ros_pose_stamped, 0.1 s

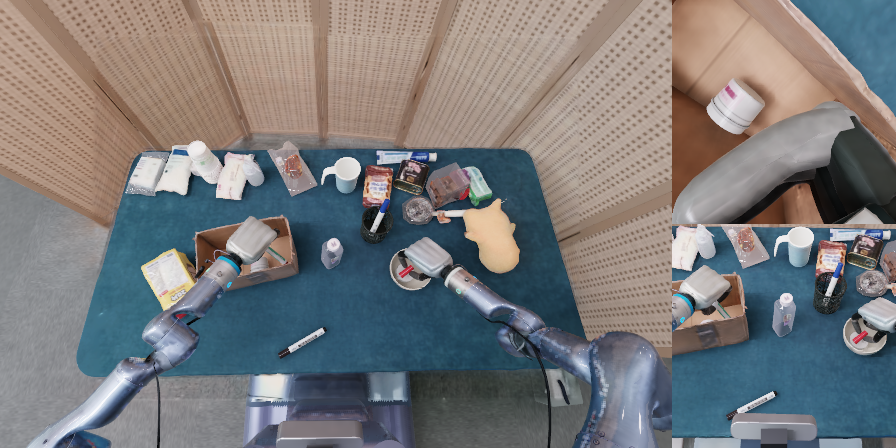R 408 -223 46, -26 32 -91, 78 62 0, 15, tips -10 101 109, -31 118 141, -34 76 91, -46 74 79, -60 76 58. L 446 178 113, 6 -10 -99, 83 -55 11, 15, tips 0 98 109, 20 122 138, 25 79 87, 42 76 78, 55 78 64. Camera 224 -10 866, 36 0 -93, 3 -100 1
right_pose: {position: {x: 0.4079, y: -0.2228, z: 0.0457}, orientation: {x: -0.424, y: -0.881, z: -0.092, w: 0.190}}
right_gripper: {position: 0.0151}
right_thumb: {thumb_x: -0.0102, thumb_y: 0.1013, thumb_z: 0.1092}
right_index: {index_x: -0.0309, index_y: 0.1175, index_z: 0.1407}
right_middle: {middle_x: -0.0337, middle_y: 0.0759, middle_z: 0.0907}
right_ring: {ring_x: -0.0456, ring_y: 0.0744, ring_z: 0.0793}
right_little: {little_x: -0.0603, little_y: 0.0758, little_z: 0.0583}
left_pose: {position: {x: 0.4458, y: 0.1775, z: 0.1132}, orientation: {x: 0.881, y: 0.469, z: 0.001, w: 0.060}}
left_gripper: {position: 0.0151}
left_thumb: {thumb_x: 0.0004, thumb_y: 0.0981, thumb_z: 0.1093}
left_index: {index_x: 0.0202, index_y: 0.1220, index_z: 0.1375}
left_middle: {middle_x: 0.0251, middle_y: 0.0791, middle_z: 0.0870}
left_ring: {ring_x: 0.0417, ring_y: 0.0764, ring_z: 0.0781}
left_little: {little_x: 0.0552, little_y: 0.0783, little_z: 0.0638}

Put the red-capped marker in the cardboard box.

right_pose: {position: {x: 0.4077, y: -0.2231, z: 0.0454}, orientation: {x: -0.424, y: -0.881, z: -0.092, w: 0.190}}
right_gripper: {position: 0.0263}
right_thumb: {thumb_x: -0.0103, thumb_y: 0.1011, thumb_z: 0.1096}
right_index: {index_x: -0.0309, index_y: 0.1174, index_z: 0.1407}
left_pose: {position: {x: 0.4459, y: 0.1772, z: 0.1134}, orientation: {x: 0.881, y: 0.469, z: 0.002, w: 0.059}}
left_gripper: {position: 0.0266}
left_thumb: {thumb_x: 0.0005, thumb_y: 0.0980, thumb_z: 0.1095}
